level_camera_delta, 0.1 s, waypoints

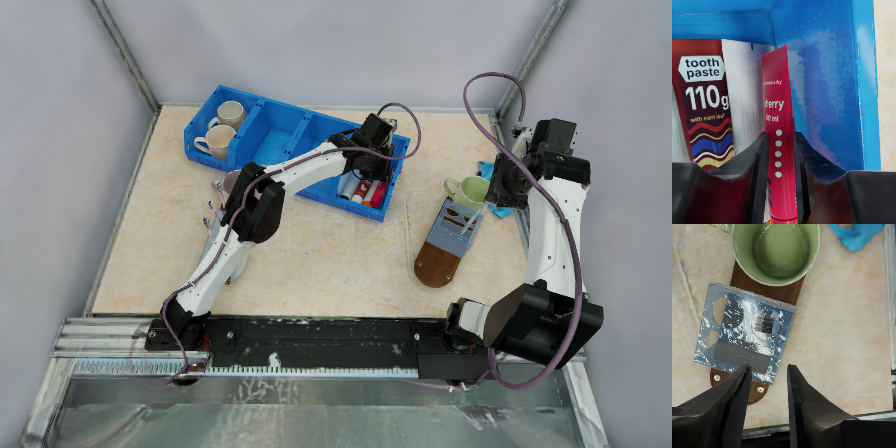R 364 660 442, 7 84 54, 97 6 -23, 27. L 151 809 614, 52 72 46, 84 -31 -45, 17. Camera 874, 2 87 49, 100 -2 0

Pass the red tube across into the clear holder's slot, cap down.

R480490500496502511501 L490440520509496495483
